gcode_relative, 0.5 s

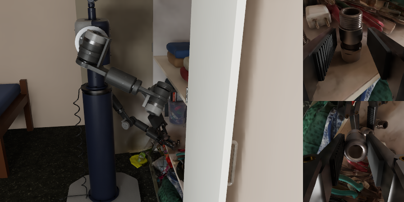R 398 -106 138, 38 30 -88, 71 51 48, 25. L 470 -63 31, 74 -58 -33, -62 -79 1, 36. Camera 80 -1768 977, 13 93 -34, 99 -14 0

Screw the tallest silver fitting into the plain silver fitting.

T1 G91 G1 X0.0 Y0.0 Z0.0 A0.0 B0.0 C0.0 S6.8
T2 G91 G1 X5.0 Y-0.9 Z5.5 A-0.2 B-0.4 C0.0 S7.9
